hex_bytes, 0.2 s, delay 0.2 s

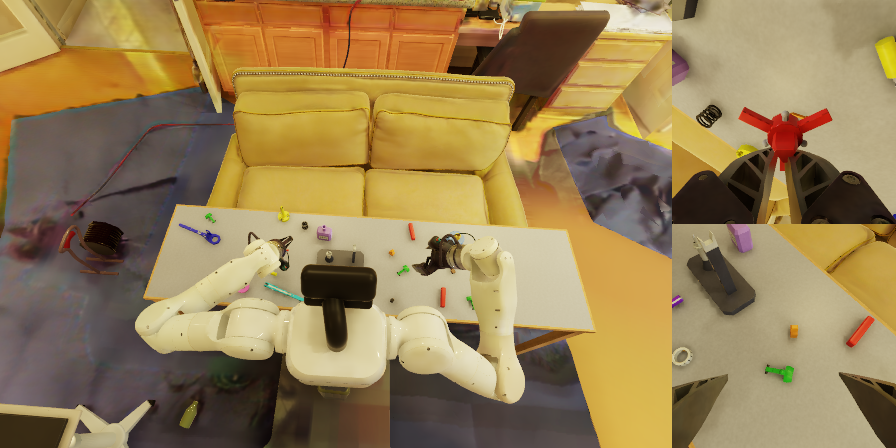R 304 1107 480, -41 83 37, 67 0 74, 85. L -225 1194 566, -1 85 52, -81 30 -51, 6. Camera 1500, 0 87 49, 100 0 0

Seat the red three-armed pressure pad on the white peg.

80080080080080080001D92F59E7936C19308B6FFF
